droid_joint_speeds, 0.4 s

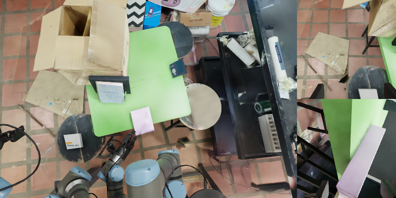R joints 2 -111 -137 -84 47 49, 313 -122 64, 72 -60 -34, 47 7 88, 77. L joints -45 -55 -110 -85 73 40, 376 378 461, 47 1 -88, 3 -100 0, 87. Camera 286 -150 1270, 20 -7 -98, -10 -99 5

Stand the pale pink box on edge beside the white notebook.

[-0.11, -0.05, -0.06, 0.16, -0.10, -0.07, 0.11, 0.00, 0.00, 0.00, 0.00, 0.00, 0.00, 0.00]
